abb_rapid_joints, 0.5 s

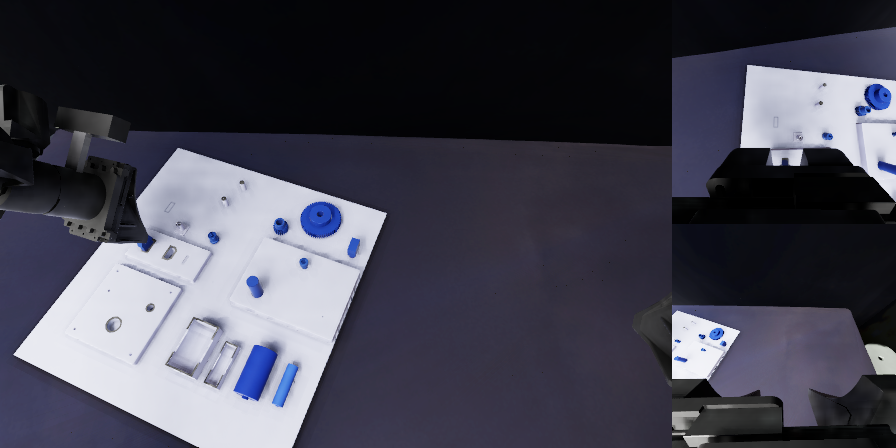R joints 1 72 72 -43 0 0, 332 -245 233, 74 2 -68, 2 -100 0, 73. L joints 13 134 112 -47 22 25, 501 321 40, 42 -29 -86, -32 -93 16, 7. Camera 225 9 538, 53 5 -85, 5 -100 -3
T_ROB_R: MoveAbsJ [1.0,72.0,72.1,-42.7,-0.1,-0.3], vmax, fine, tool0;
T_ROB_R: g_MoveTo 73.3;
T_ROB_L: MoveAbsJ [13.3,133.7,112.0,-46.6,22.4,25.3], vmax, fine, tool0;
T_ROB_L: g_MoveTo 6.8;

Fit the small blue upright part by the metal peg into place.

T_ROB_L: MoveAbsJ [12.6,127.9,99.3,-32.8,20.2,26.0], vmax, fine, tool0;
T_ROB_L: g_MoveTo 0.0;
